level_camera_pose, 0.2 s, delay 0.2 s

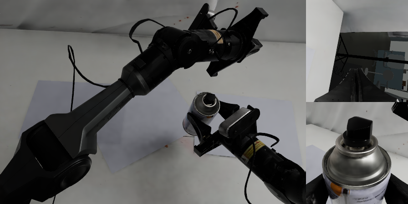R 114 540 318, -60 17 79, 80 -1 60, 60. L 217 429 416, 80 42 43, 41 -90 14, 0. Camera 725, 0 85 53, 100 0 0
R529635329440517579580499560060 L554607354580542543541410514000

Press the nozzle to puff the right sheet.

R517643319438528573576501564019 L546592357580533549532406511000
